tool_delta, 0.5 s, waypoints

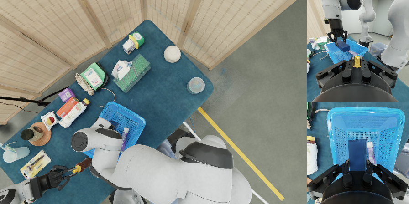R -262 874 -92, 0 100 -2, 87 -1 -49, 51. L -426 834 -287, 89 35 29, 31 -2 -95, 16. Camera 1016, 0 99 10, 100 0 0

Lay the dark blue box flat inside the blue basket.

R504501498502501501489 L508496504500502501484
